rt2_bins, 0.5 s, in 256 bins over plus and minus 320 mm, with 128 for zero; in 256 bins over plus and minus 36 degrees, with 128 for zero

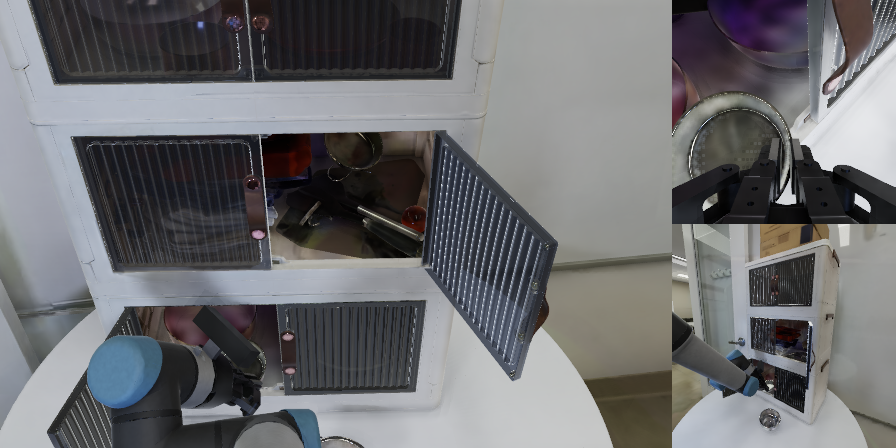R 776 13 98, 42 -44 -79, -81 -57 -12, 6. Camera 167 -9 947, 73 -13 -67, -18 -98 -1

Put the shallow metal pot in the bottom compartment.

0 138 125 125 130 131 133 254
